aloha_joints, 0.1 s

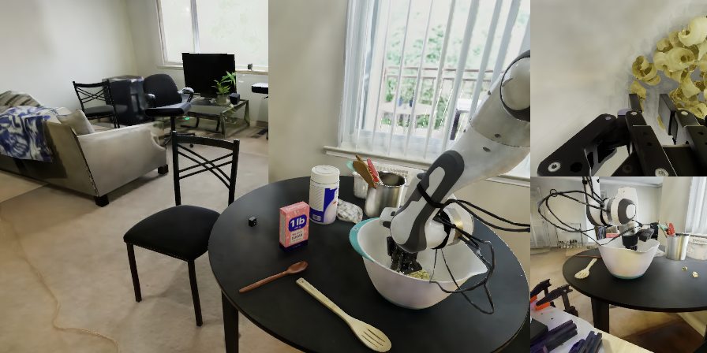R joints -11 29 2 -135 -6 174 -92, 539 -83 33, 19 -4 -98, -98 1 -19, 23. Camera -93 513 701, 87 -25 -42, -28 -96 0
[-0.200, 0.498, 0.034, -2.355, -0.100, 3.038, -1.609, 0.26]

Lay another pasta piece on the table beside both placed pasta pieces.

[-0.195, 0.535, 0.026, -2.331, -0.101, 3.069, -1.605, 0.27]
